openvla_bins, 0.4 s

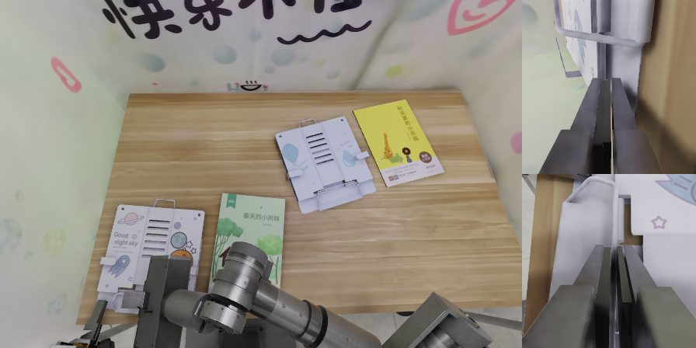R -246 249 539, -67 24 71, 5 -93 36, 3. L -336 279 551, 3 -78 62, -5 62 78, 0. Camera 640, 4 -35 -94

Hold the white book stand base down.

129 141 112 128 128 128 0 128 128 128 128 128 128 0
